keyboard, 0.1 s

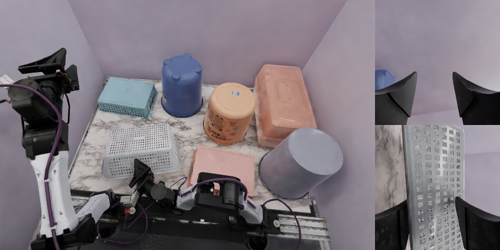R -196 810 311, -80 2 60, 2 -100 6, 66. L -346 397 473, -23 -12 97, 2 -99 -12, 61. Camera 939, 2 84 54, 100 -2 0

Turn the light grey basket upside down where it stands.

R> d1 f7 s4 k1 z6
